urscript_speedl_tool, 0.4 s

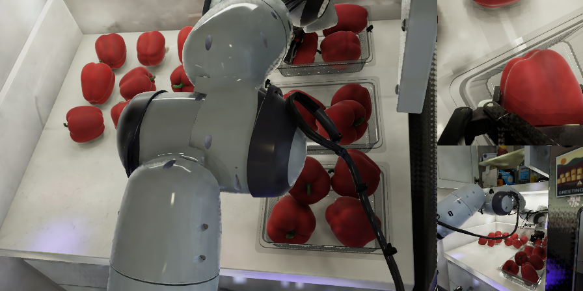R 8 808 813, -16 97 18, 52 -7 85, 79. Camera 848, -17 80 57, 98 21 0

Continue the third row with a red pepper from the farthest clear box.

speedl(in_tool([0.018, -0.024, -0.120, -0.27, 0.10, -0.18]), a=5)
rq_move(142)
